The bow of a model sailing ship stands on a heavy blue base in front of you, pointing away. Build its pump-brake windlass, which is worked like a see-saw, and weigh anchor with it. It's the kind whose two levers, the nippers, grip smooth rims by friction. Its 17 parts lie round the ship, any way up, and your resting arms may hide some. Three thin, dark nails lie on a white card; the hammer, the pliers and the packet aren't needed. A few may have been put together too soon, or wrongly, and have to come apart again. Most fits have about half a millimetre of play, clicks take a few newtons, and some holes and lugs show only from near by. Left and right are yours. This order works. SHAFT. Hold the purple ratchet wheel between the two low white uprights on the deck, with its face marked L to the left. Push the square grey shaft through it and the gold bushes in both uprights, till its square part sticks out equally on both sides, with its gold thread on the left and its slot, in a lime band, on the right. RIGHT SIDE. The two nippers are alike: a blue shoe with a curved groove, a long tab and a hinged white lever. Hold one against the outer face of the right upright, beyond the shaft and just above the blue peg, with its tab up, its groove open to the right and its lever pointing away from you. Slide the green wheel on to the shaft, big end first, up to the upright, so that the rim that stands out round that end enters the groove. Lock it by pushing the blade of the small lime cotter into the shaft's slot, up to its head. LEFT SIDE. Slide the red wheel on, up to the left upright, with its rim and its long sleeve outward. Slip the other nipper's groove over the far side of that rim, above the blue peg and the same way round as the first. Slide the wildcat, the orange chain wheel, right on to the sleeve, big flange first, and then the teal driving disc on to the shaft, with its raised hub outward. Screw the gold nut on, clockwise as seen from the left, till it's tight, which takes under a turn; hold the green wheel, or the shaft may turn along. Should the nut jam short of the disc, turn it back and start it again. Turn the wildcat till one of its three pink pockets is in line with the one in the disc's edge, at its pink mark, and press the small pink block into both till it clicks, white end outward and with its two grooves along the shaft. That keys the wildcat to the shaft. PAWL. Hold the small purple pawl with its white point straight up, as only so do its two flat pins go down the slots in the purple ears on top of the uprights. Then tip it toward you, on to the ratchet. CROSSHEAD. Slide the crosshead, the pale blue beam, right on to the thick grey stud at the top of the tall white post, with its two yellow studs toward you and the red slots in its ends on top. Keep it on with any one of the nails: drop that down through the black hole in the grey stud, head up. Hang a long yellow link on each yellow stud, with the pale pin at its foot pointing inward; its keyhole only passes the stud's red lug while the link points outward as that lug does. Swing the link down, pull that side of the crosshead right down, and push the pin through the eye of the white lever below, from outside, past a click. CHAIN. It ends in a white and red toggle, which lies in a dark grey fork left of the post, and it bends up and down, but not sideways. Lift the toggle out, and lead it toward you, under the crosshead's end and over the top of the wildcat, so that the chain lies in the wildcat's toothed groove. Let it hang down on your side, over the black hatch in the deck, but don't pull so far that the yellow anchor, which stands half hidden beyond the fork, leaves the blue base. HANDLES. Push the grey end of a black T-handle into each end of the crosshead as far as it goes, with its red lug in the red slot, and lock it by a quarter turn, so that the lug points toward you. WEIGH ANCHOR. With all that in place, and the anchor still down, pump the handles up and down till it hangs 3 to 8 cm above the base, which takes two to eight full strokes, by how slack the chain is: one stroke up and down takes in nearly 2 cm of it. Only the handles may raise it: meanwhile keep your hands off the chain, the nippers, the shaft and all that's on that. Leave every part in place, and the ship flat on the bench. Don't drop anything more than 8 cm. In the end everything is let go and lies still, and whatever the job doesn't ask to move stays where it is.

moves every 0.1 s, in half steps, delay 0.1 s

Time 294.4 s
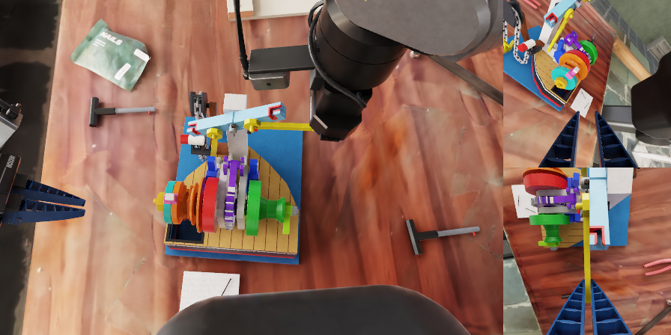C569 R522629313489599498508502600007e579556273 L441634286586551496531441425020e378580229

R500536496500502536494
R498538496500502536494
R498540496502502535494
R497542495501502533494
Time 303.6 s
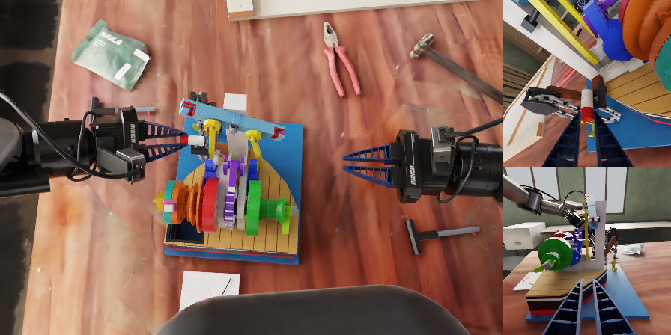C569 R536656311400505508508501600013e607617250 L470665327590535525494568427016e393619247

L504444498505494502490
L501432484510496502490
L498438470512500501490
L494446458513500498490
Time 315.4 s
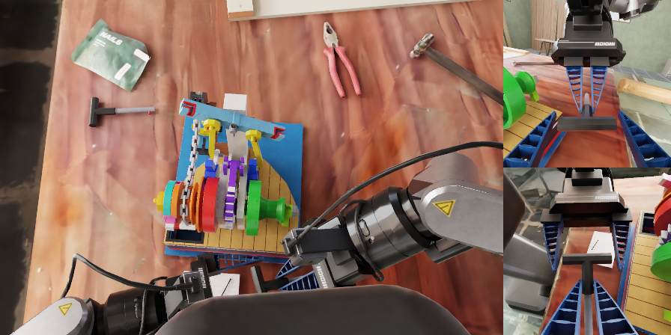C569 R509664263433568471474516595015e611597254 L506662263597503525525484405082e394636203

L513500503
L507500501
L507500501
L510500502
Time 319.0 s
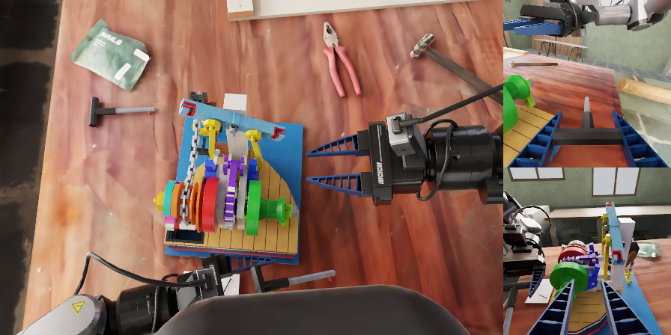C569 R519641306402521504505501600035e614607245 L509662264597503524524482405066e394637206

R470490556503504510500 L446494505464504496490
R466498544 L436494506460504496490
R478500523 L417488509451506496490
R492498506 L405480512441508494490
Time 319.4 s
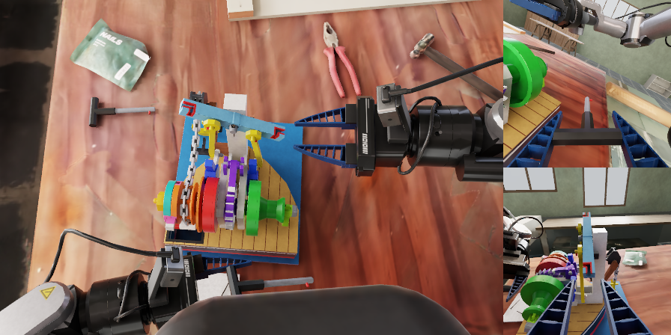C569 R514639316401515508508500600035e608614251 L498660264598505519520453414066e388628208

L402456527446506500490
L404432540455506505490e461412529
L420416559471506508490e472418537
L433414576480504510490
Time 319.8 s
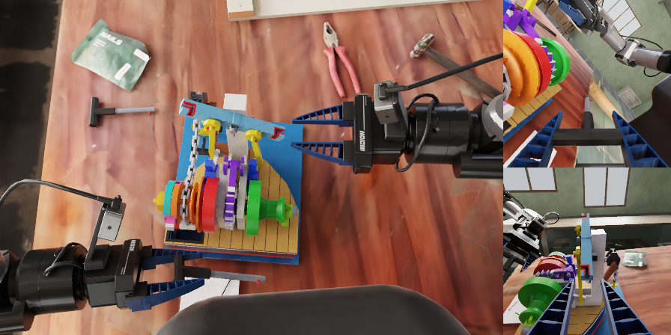C569 R514639317401515508508500600035e608614251 L479649270599511511516423438066e379612214

L439422592482500514490
L439436601480498514490
L437446606477492516490
L435452611476488519490
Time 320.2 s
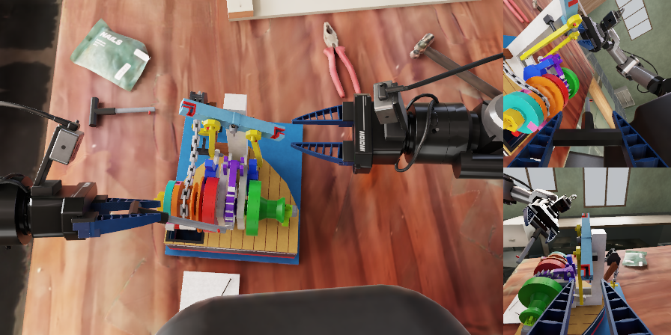C569 R513639317401515508508500600035e608614251 L465635289597521509523415453066e378600225

L437454606479486520490e515480560
L441452604478482518490e519482560
L451446592479482515490
L459446583480482513490
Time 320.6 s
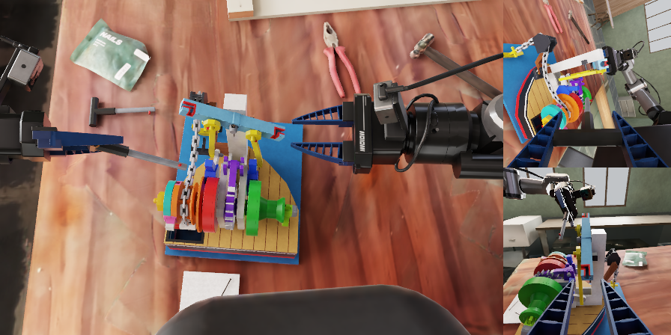C569 R513639317401515508508500600035e608614251 L452626310592536514539412475066e381595237

L479442565482484505490
L494438550483488497490
L514456531488494495490
L528474520494496496490
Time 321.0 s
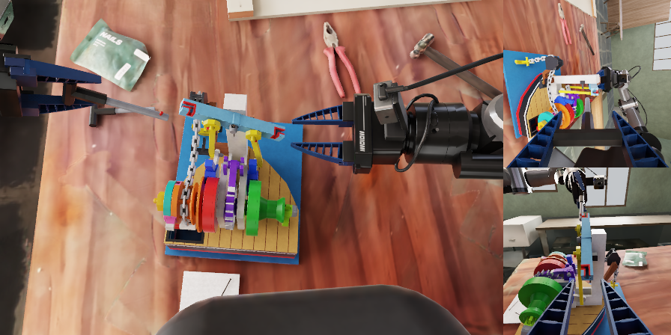C569 R513639317401515508508500600035e608614251 L449614322590540518542410493066e385591247

L520492508
L507498501
hold
hold
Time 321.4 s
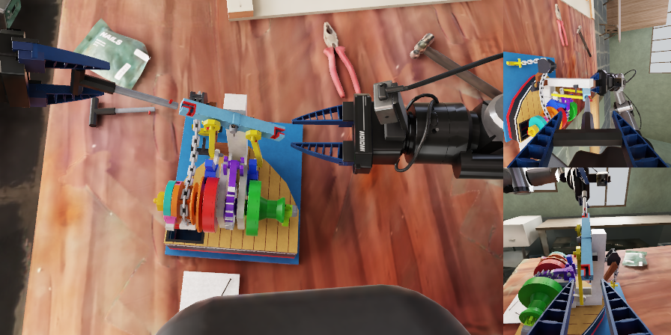C569 R513639317401515508508500600035e608614251 L451613323590540518541409494066e386590248

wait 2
L501502502
L503504505497500499490
L505504504
L505502502
L504502500
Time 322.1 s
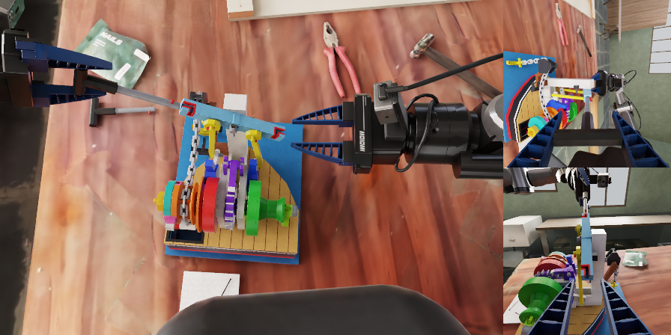C569 R513639317401515508508500600035e608614251 L452613324590540518541409496066e386591249

L506502499
L506502499
L506502499
L508504498
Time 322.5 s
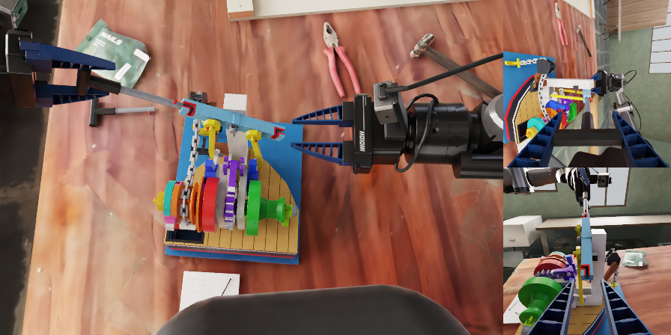C569 R513639317401515508508500600035e608614251 L453614324590540518541409495066e386591249

L509506500
L509506500
L506504499e499490498
L508504498e498488496
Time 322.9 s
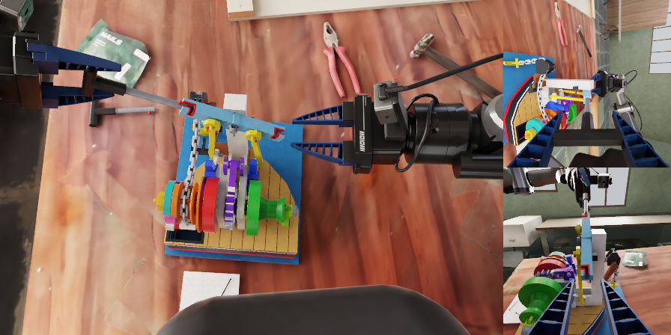C569 R513639317401515508508500600035e608614251 L455615324590539518541409496066e386591249

L509504500
L511502499
L506500499
L508502498
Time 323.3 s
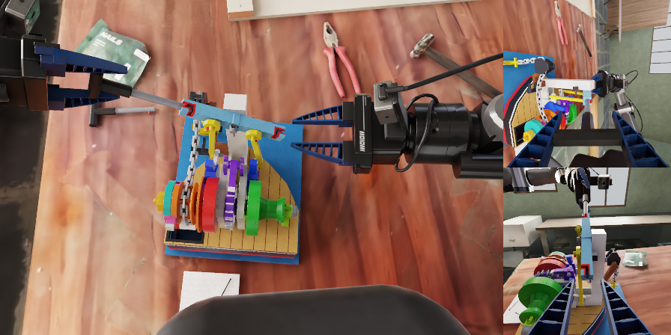C569 R513639317401515508508500600035e608614251 L456615324590540518541409496066e386590249

L511504499
L511506499
L506504499
L506504499
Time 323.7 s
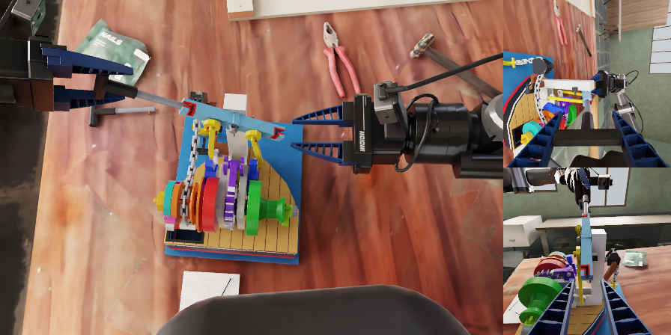C569 R513639317401515508508500600035e608614251 L458616323590540518541409495066e386590249

L506504499
L504502500
hold
hold
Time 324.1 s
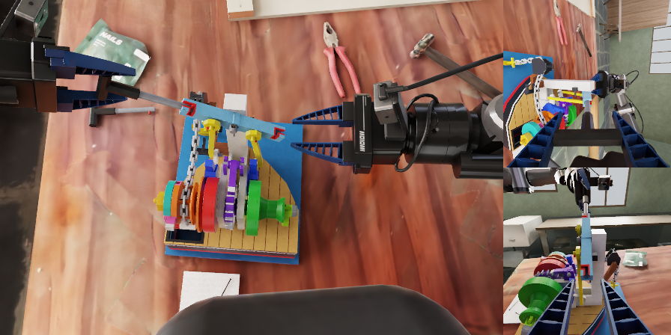C569 R513639317401515508508500600035e608614251 L458616324590540518541409496066e386591249

hold
L504496498525512501490
L504492498549522500490
L504490498554526500490
L504490498552526501490
L506490499554528500490
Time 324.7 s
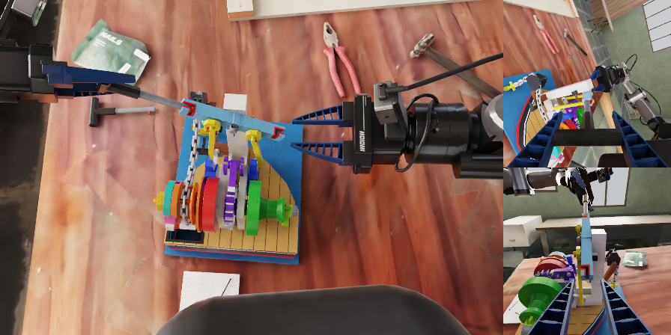C569 R513639317401515508508500600035e608614251 L459615323592535516538417459066e387594250

L506490499554528500490
L505490497552528501490
L505492497552530501490
L503496496549532504490
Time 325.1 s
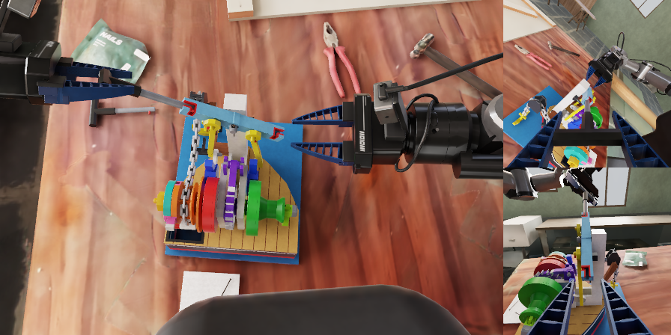C569 R513639317401515508508500600035e608614251 L460613323595530509526441423066e391596254

L503498496548534507490
L501500497547534514490
L498504496543534523490
L494512496538530535490
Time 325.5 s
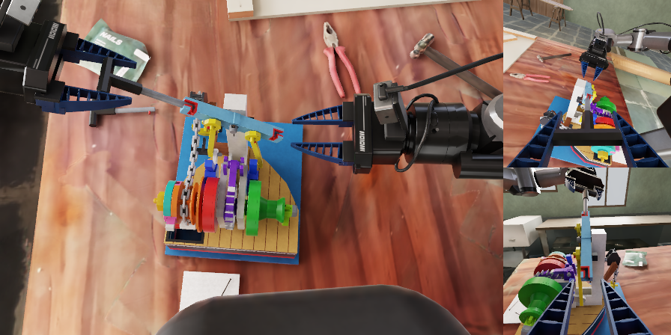C569 R513639317401515508508500600035e608614251 L461612322593536496504478403066e397588261

L490516498539528541490e527416513
L494510501532522537490
L494508501530516532490
L496502500518508518490
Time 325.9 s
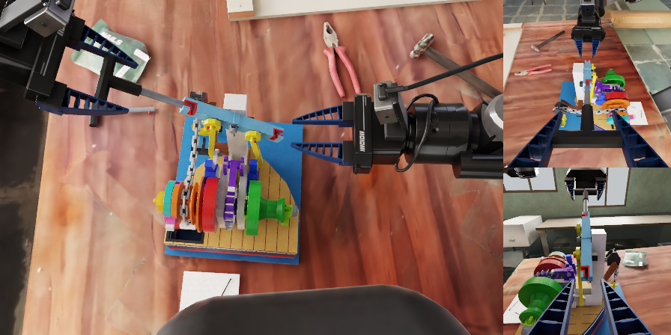C569 R513639317401515508508500600035e608614251 L459615321581558493492500400066e400575263

L497500499505502504490
hold
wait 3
R487500500
R473502500502502499500
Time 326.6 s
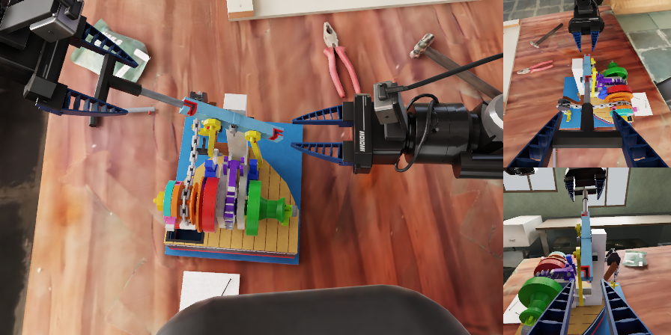C569 R513639317401515508508500600035e607614252 L459615321578562494489504401066e400573262

R470502499
R475502499
R485500501
R487500500
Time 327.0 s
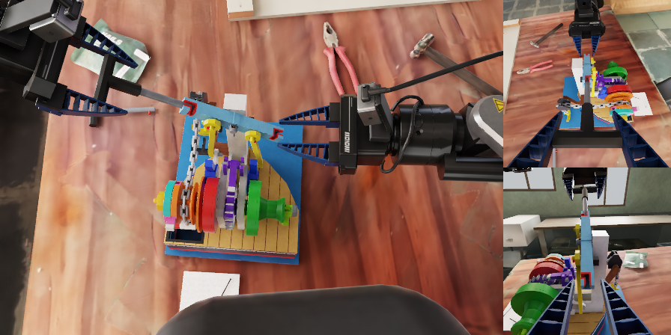C569 R508640317402515509509500600035e606615253 L459615321578562494489504401066e400573262

R487502502
R487502500
R489500501
R488500499
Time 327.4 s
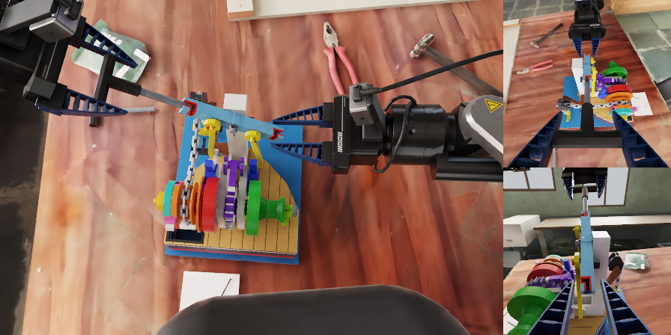C569 R506640317402515509509500600035e605616253 L459615321578562494489504401066e400573262

R487500500
R489500501
R496500500
hold
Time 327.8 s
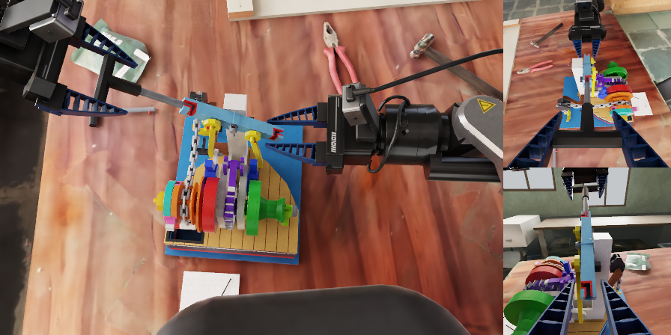C569 R504640317402515509509500600035e605616254 L459615321578562494489504401066e400573262

R500500500500500500472
R500500500500500500472
R500500500500500500484
R500500500500500500490
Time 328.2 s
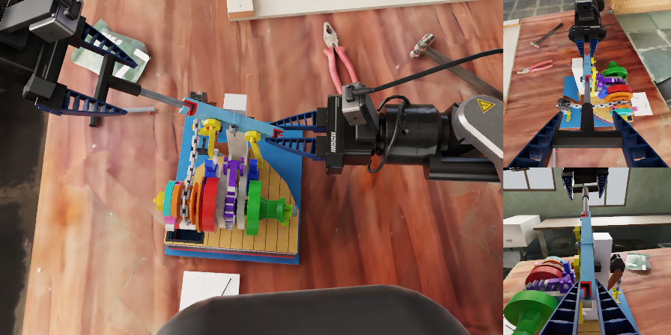C569 R504640317402515509509500600018e605616254 L459615321578562494489504401066e400573262

R500500500500500500490
R500500500500500500490
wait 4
L501500502500500500519
L501500502500500500519
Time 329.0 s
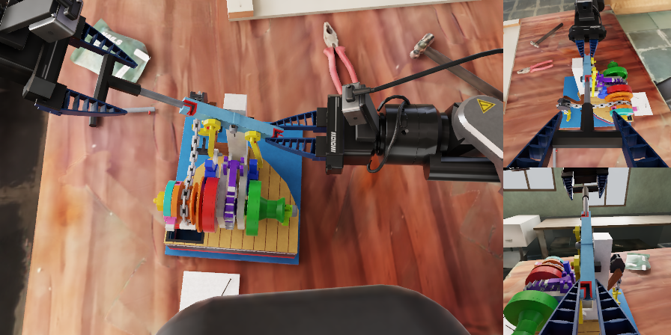C569 R504640317402515509509500600018e605616254 L459615322578562494490504401068e400573262

R503496501499500489490 L504498498500502500514
R506490499498500479490 L504498498
R509482500500500464490
R511478499500500455490
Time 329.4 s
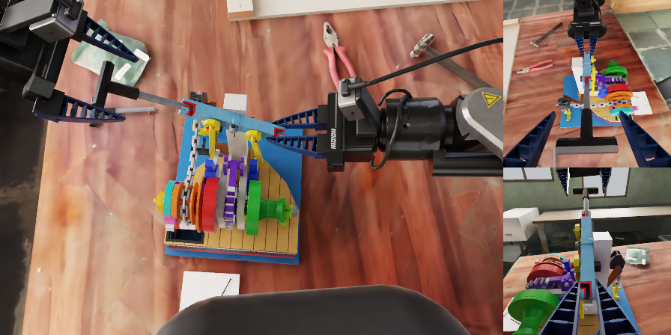C569 R505639317404526509509501600018e606609256 L459615322578563494489504401085e400573262

R509470500501498445490
R506466499499498440490 Le501486497
R503462501500498437490 L489518505498486501460e486488482
R501460502501496439490 L476536514496472505460
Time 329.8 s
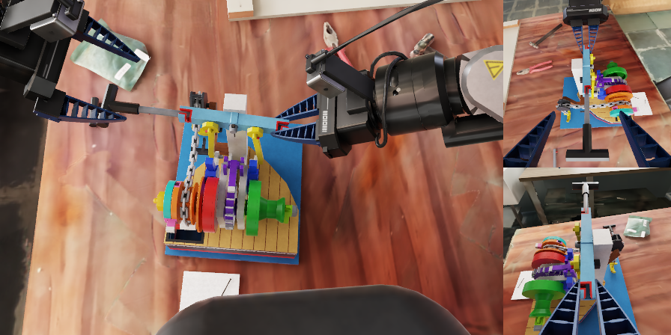C569 R506634317421561507511502599018e605588263 L459615322578562495491504401078e400572261

R496462502501496444490 L463556516492462506467
R492466502499498449490 L459566521491456509487
R490472503501498462490e430464542 L449582524488446511500
R490478503501498470490e441470530 L444592526488440511500
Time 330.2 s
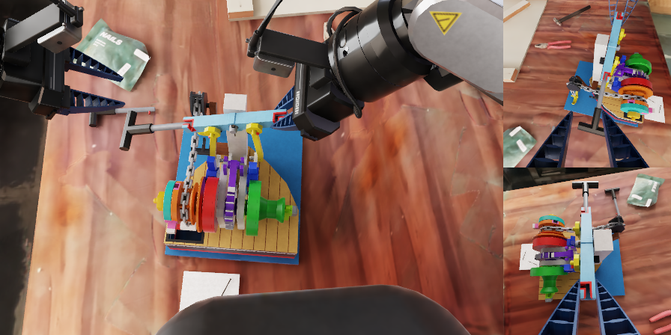C569 R506629317451587505510500600018e592575273 L452626327573567516521500402038e393571254

R492486502500498487490 L438602527486434512500
R495492503 L435606531484430513500
R496494502 L436604528486432512500
R496494502 L439598526487436514500e502508508
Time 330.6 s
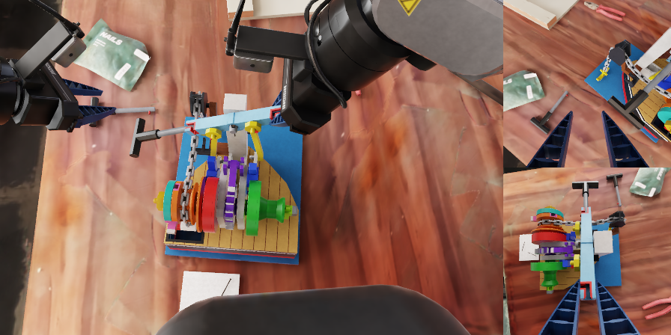C569 R506627317460591504509499600018e586572277 L438647335552575541567495426038e389571248

R496494500e501480493 L448588522488444513500e510512520
R496494500e501478493 L456582524491448509500
R496494502 L459576516491454509500
R496496502 L463562515491464509500
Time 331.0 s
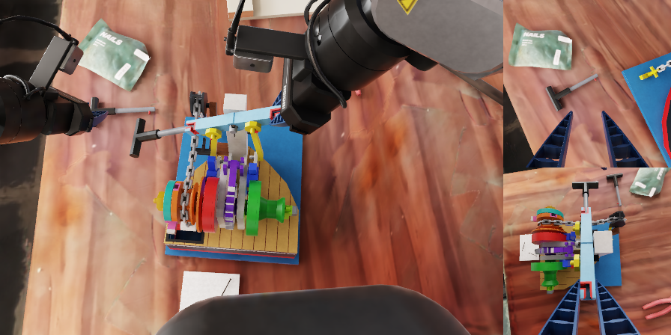C569 R506627317460591504509499600018e586569276 L428664341527581552591496460038e392572253

L465552515491468509500e523516531
L464552514493466508500
L468554512493466508500
Re499482494 L465556511491468509500
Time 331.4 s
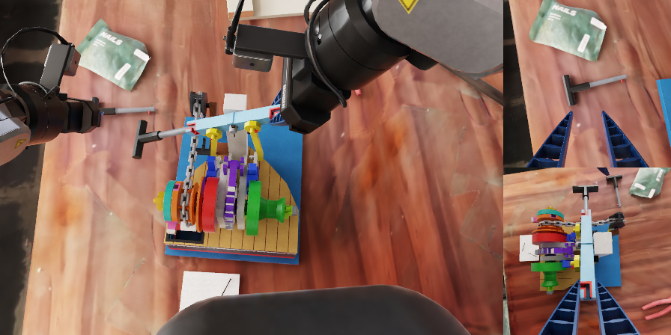C569 R506626317459591504509499600018e586569276 L421675346506585552599500488038e398576261

Re499480494 L466552508492470506500e517542525
L468546507492472506500e512548519
L481528503495484503500
L495512498
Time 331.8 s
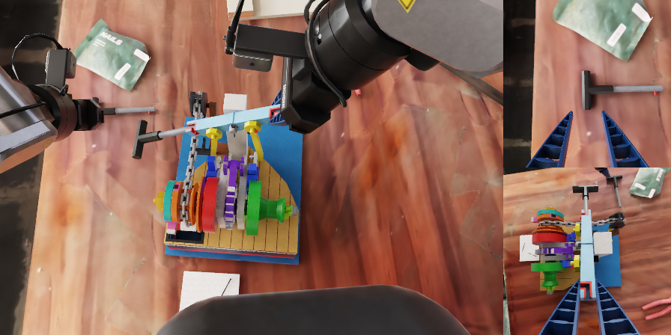C569 R506626317459591504509499600018e586567276 L416683348495587549600503505038e401581265

L495504496
L495502496
L496502497
L496502497
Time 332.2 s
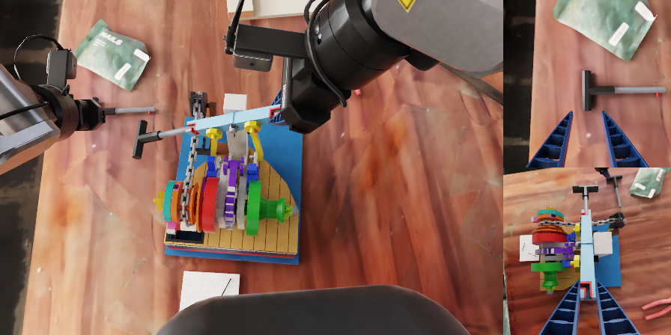C569 R506626317459591504509499600018e586567276 L416684348494587548600503506038e402582265

L496502497
hold
hold
hold
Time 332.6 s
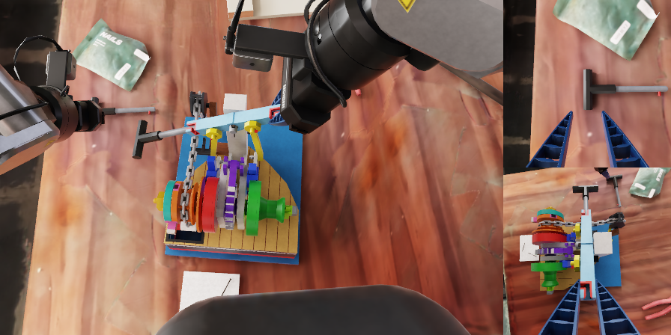C569 R506626317459591504509499600018e586567276 L415684347494588548600503506038e402582265

hold
R500500500500502500514
R500500500500502500513
R504502498500500500509 L501512506
R504502498 L501524511e496540500
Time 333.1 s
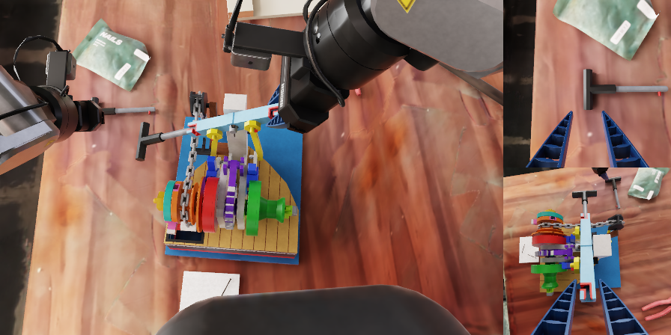C569 R505626317459591505509499600029e586567275 L415684348494588548600503506038e401583265

L498520505e490542494
L498518505
L498516510
Re498488496 L500514504
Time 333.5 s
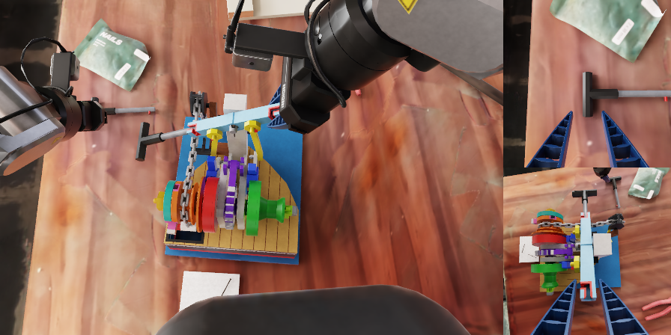C569 R505626317459591505509499600029e586567275 L415688350494588548600503506038e401589265

Re498486496 L500512504e496526497
L497512508e498528496
L498514505
L497512504
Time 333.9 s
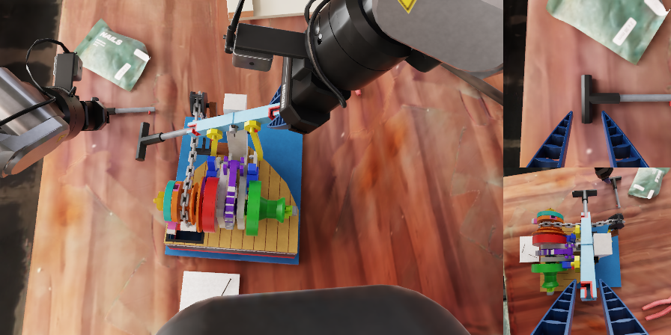C569 R505626317459591505509499600029e586565275 L415690351494588548600503506038e402593266

L500512504
L500512504
L500510504
L499504503
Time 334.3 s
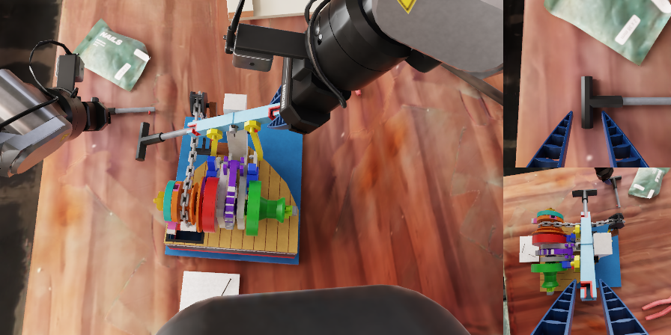C569 R505626317459591505509499600029e586565275 L415692352494588548600503506038e403595266

hold
L500500500500500500462
L500500500500500500462
L500500500500500500477
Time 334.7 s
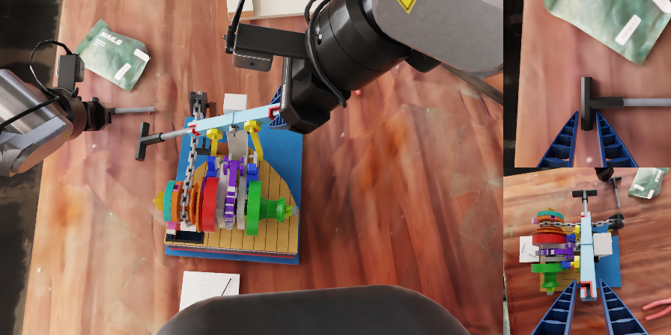C569 R505626317459591505509499600029e586565275 L415693352494588548600503506019e403595266

L499502498500500500486
L499502498500500500486
L500500500500500500486
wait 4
R511480499 L500476500
R521458498 L500452500
R539456480 L506432490499512503490
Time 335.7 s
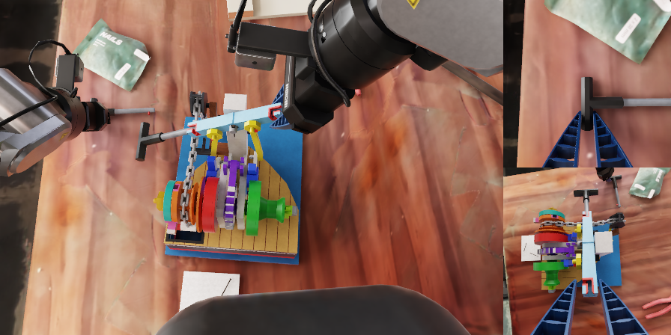C569 R507624316459591504509500600029e587564274 L415690351494588547600504507015e402593266

R552468456502500499500 L513428473497524508490
R550502443478518496540 L526432442495540512490
R538528443457536495540 L538438416490556516490
R530544449445546494538 L540446394489562519490e455458442
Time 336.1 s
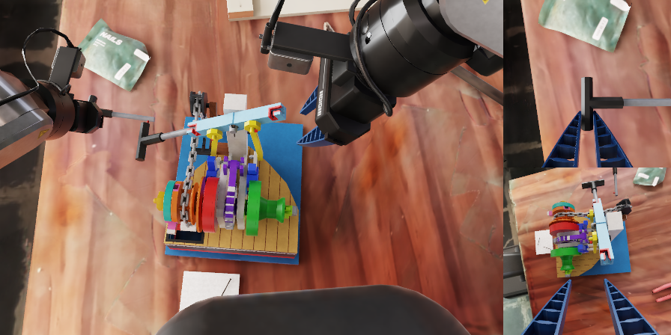C569 R516620307460592498518510598053e593563268 L419677342498590544598510483015e396583260

R528546454443548493520 L545446390488562517490e458464440
R525548456441548494508 L548446388489560514490
R522550455439550495500 L551442389490560512490
R522550455438550493500 L557434397491558509490
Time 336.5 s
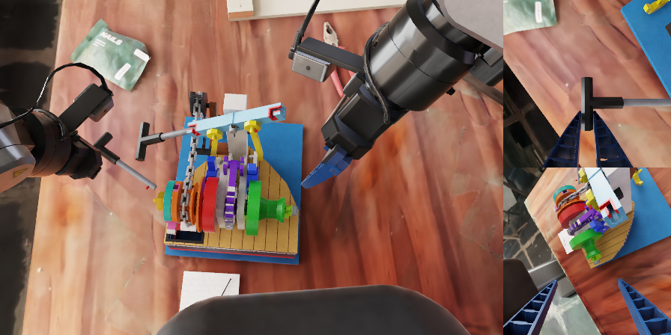C569 R520629297458587474551546573081e594567269 L428667318505593535578518440015e388575249

R524550454440548492500 L561428404490556507490
R524550454441548494500 L572420416493556504490
R524550454439550495500 L579416426496554502490
R525550456438552493500e524530486 L592422438500556500490
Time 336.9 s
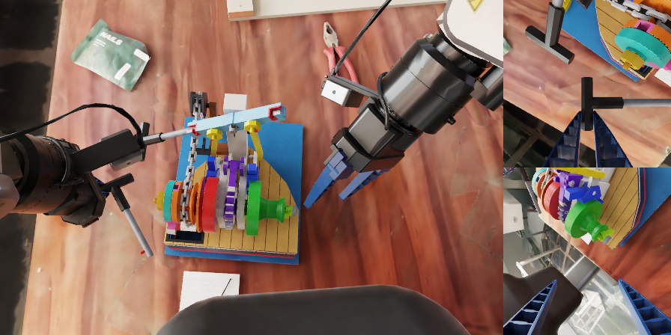C569 R525639286446571454572567518081e598574269 L444650296515596523542515410015e387567243

R525550456440550492500e525530483 L602430444499558498490e517490525
R524548459441548494500 L615454448501558497490e532502553
R523546457441548494500 L627474454503560496490
R522544460447546493500 L630502456504564498490
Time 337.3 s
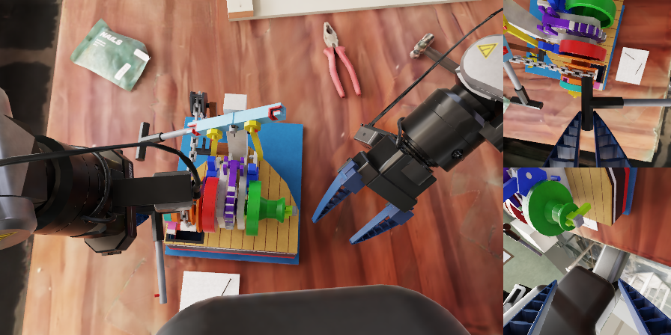C569 R529648278431552449571559463081e603580265 L467640285524596514501514401015e393566251

R519540461453540495500 L631516467508566498490
R517534467458534497500 L628534469513572498490
R516532469462530495500 L625544472514574497490
R512526476467526497500e520528474 L615552471514572497490e585560571
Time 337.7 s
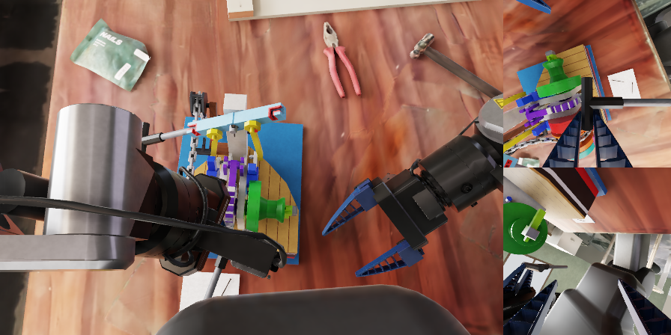C569 R531654272421540454560543433081e608585260 L490645279530595509458522412015e407569265

R511522478472522498500e519528475 L608552474515570495490e581568558
R507514487486512498500 L599544474512562494490
R502506495 L589538477512556494490
L580526482509540495490
